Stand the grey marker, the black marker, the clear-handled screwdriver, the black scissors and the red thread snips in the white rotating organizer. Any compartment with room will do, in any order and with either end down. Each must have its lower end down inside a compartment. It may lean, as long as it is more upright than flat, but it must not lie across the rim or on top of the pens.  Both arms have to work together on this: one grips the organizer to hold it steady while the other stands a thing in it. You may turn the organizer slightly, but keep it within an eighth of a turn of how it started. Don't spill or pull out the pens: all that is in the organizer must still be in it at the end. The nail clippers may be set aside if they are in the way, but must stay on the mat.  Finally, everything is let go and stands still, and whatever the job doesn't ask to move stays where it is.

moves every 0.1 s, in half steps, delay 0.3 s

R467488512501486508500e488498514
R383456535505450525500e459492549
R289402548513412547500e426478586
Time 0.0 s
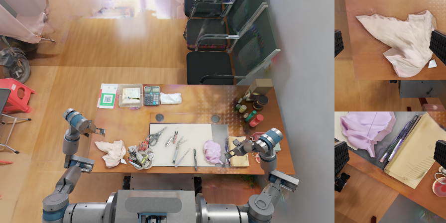C566 R594787316499598521583489555093e630760279 L389796337502600503600498500093e371766291

R234346529523390560500e402462606
R239310489529386563500e394450602
R290314458528402554500e404446581
R375374456517438535500e436462549
R452450476507476514500e475486518
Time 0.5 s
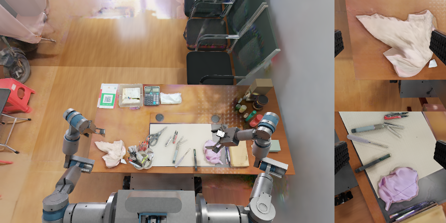C566 R542756323444582513520499598093e617755293 L389796337502600503600498500093e371766291

R494494492
R501504496
R501504496
R501504496
R501504496
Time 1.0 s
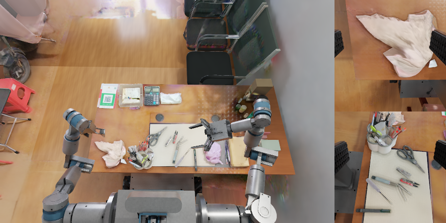C566 R526740318430571502493491599093e605749303 L389796337502600503600498500093e371766291

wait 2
Le500500500
L503504500498504499500e501502498
L505508497498508496500e504504498
L509510495497512495500e505506497
L512514495495516493500e507506495
L515516492495518491500e508508494
L516518490495522488500e509510492
L519520490495526488500e512512492
L525522489494526485500e513512490
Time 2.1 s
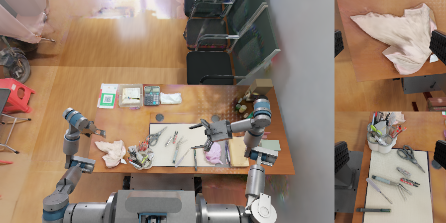C566 R526740318430571502493491599093e605749303 L391799336508600499599492488093e372768290

L527524486496528483500e515514489
L528526485497532482500e516516487
L531528484497534479500e516516487
L532526483496534476500e517514486
L535526480499534473500e518516484
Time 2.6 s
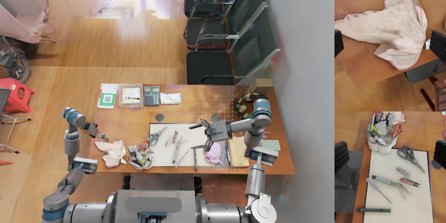C566 R526740318430571502493491599093e605749303 L399806333522597490588476459093e376771287

L538526479502534473500e520518483
L539526481503534471500e520516483
L541524479506534468500e520516483
L542522478507532467500e521516481
L543522479510530466500e523516482
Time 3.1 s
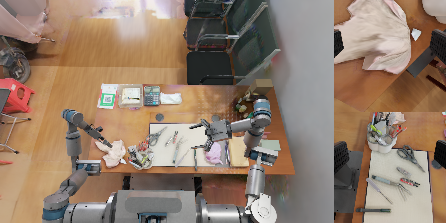C566 R526740318430571502493491599093e605749303 L407812328539590481564459435093e381775284

L545520480512530466500e524514481
L543518479512528466500e523514482
L543516479514526465500e521512481
L543514479517524464500e521512481
L544512482518522466500e521512481
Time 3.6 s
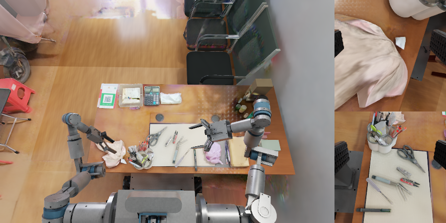C566 R526740318430571502493491599093e605749303 L418817323559577475526452416093e386779279

L542508483518520466500e521510484
L540506484520516467500e520510483
L538506485520512470500e521510481
L536506485519512471500e520508483
L534504487519510471500e517506486
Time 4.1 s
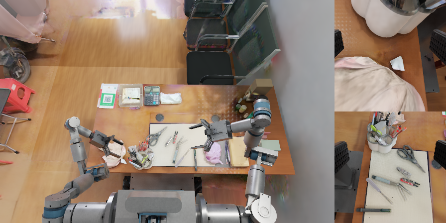C566 R526740318430571502493491599093e605749303 L430820318576559473494465406093e391782274

L530502489519508474500e517506486
L526500490516506477500e516506487
L525500492515504479500e513504487
L522500492514502483500e512504489
L518500494512502486500e510504491
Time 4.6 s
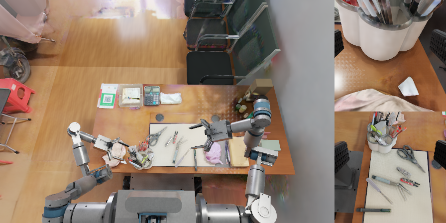C566 R526740318430571502493491599093e605749303 L438821315587543475479486403093e396784270

L514500496509502489500e508502494
L510500498506500492500e505502494
L504500498504500495500e503502497
Le501500498
hold
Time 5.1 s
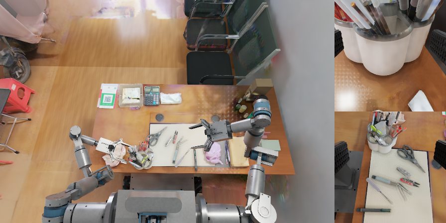C566 R526740318430571502493491599093e605749303 L442821314591535477476499403093e398785268

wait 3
L507510501
L513520500500498500500
L513522500500496500500
L508514499
L507512498e489508485
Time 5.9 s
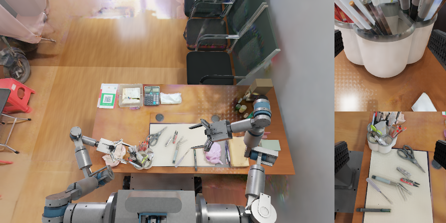C566 R526740318430571502493491599093e605749303 L444823314592534478477500403093e398785267

L508516499500498500500e486508483
L508518499
L508516499
L506512499500498500500
L503506500500498500462
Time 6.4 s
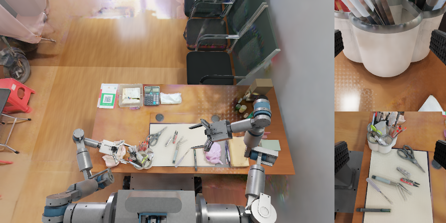C566 R526740318430571502493491599093e605749303 L446827314592534480479500402093e398787264

L500502500500500500462
L500500500500500500473e490502497
L500500500498500499482
L498502499500500500482
L500500500500500500482
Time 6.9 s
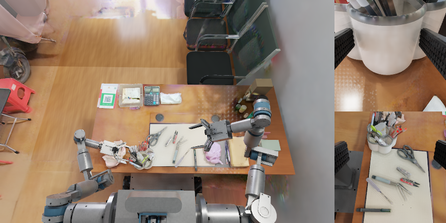C566 R526740318430571502493491599093e605749303 L447828314592534481479501402074e398787263

hold
hold
L498500496500488500490
L496500492500480500490
L499502489500480500490
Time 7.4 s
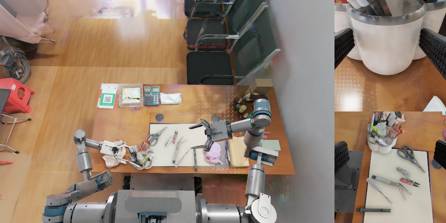C566 R526740318430571502493491599093e605749303 L447828314592533481479501402074e398788261

L500502490500482500490
L500502490498482499490e506512445
L500500490498484499490e500512443
L499502492500486500490
L499502492500488500490
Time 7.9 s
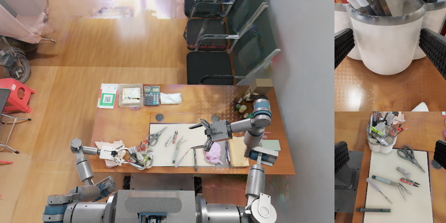C566 R526740318430571502493491599093e605749303 L447828312594533497497500400074e403790251

L501500493500488500490
L499500494500490500490e496506455
L502502494500490500490e484506453
L501502493500490500490
L499502494500492500490
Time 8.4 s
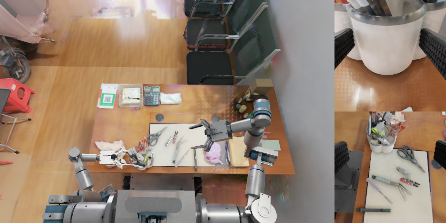C566 R526740317430571502493491599093e605749303 L447828310594533508508500400074e406791241

hold
L503500497500494500490e483502465
L501500496500490500490e481502453
L501502493500490500490
L501500496500492500490
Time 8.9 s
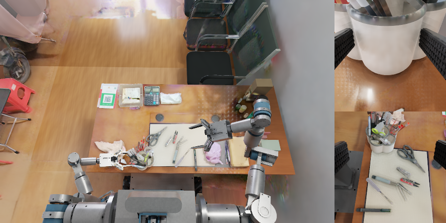C566 R526740317430571502493491599093e605749303 L447828309593533515516500401074e405792232

L501500496500492500490
L501500496500490500490e487498456
L501500496500492500490e478496451
hold
hold
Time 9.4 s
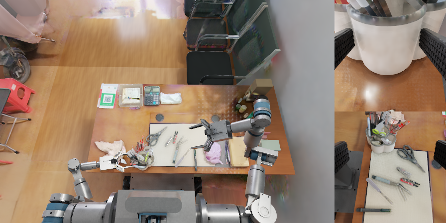C566 R526740317430571502493491599093e605749303 L447828308592533523524500403074e405791224

hold
hold
R496510502500500497500e497502500
R486542504499498489500e487510500
R473584504499494479500e474520497
R464624499500490469500e461530494
